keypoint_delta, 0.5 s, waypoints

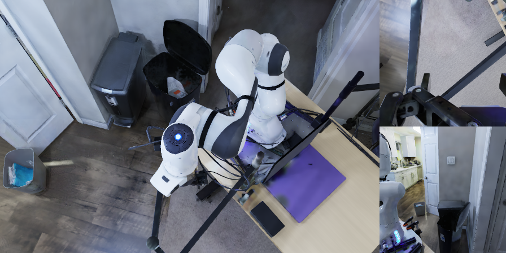R -28 981 280, 1 100 -3, 100 -1 6, 88. Camera 1510, -1 89 45, 100 1 0

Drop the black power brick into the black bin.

R585494446499499496497501520
